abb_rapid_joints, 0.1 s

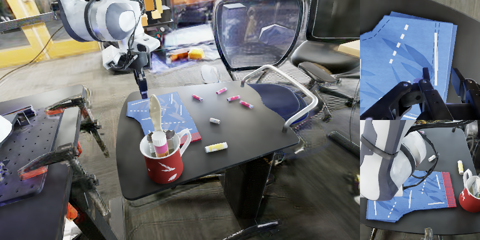R joints 23 37 4 -137 -26 174 51, 387 241 40, -1 -1 -100, -2 100 -1, 34. Camera 355 -441 414, 18 77 -61, 95 -30 -9
MoveAbsJ [23.0,37.1,3.5,-137.3,-26.4,174.4,50.5], vmax, fine, tool0;
g_MoveTo 33.9;

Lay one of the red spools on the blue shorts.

MoveAbsJ [16.8,36.5,5.3,-130.4,-14.1,167.4,59.5], vmax, fine, tool0;
g_MoveTo 33.8;
